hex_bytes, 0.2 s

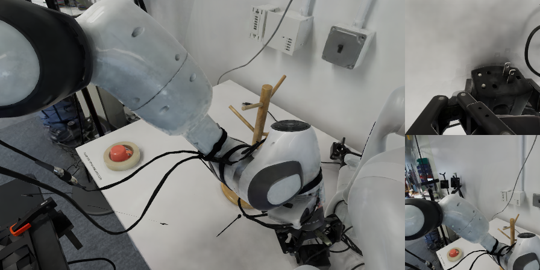R 256 604 248, 28 91 -31, 96 -25 11, 65. Camera 631, 0 67 74, 100 0 0

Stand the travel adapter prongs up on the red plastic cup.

7FD7FC7FF800800800B83
